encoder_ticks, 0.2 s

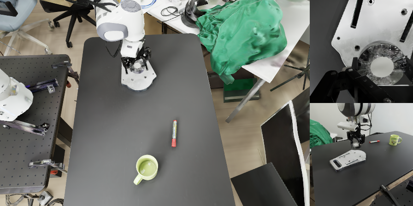R joints 35 33 -16 -122 17 153 71, 536 175 102, 0 -1 -100, 90 44 -1, 72. Camera 582 -455 927, 3 46 -89, 100 -6 0
2451,2421,1868,657,2240,3786,2857,72

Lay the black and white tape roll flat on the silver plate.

2493,2419,1879,651,2235,3796,2862,32
